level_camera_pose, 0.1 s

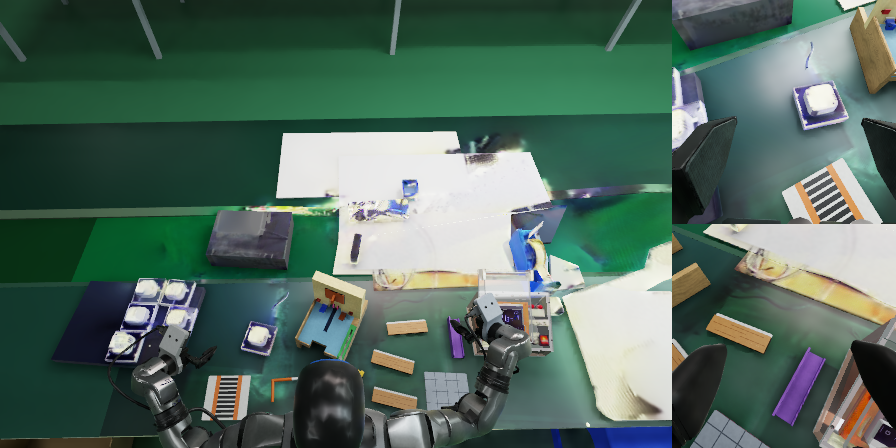R 332 986 392, -41 62 67, 87 6 48, 82. L -352 978 321, 40 59 70, 88 -5 -47, 82. Camera 1178, -1 82 57, 100 1 0
R583746348459562567587506548082 L412745330540559570588495453082

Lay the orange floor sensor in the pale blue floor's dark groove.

L414746330541562567586496450082
